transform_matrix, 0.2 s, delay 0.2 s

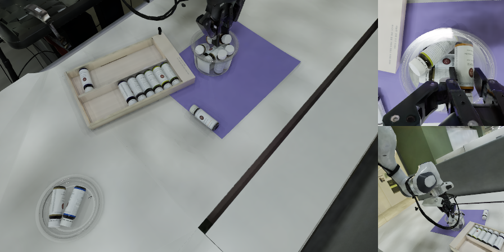R 561 -12 76, 9 0 -100, 10 99 1, 23. Camera 834 -432 558, -30 34 -89, 74 67 0
matrix: -0.990 0.103 0.094 0.561 0.103 0.995 -0.005 -0.012 -0.094 0.005 -0.996 0.076; gripper: 0.023

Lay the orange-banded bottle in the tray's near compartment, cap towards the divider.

matrix: -0.987 0.154 -0.038 0.538 0.153 0.988 0.020 -0.035 0.041 0.014 -0.999 0.148; gripper: 0.000
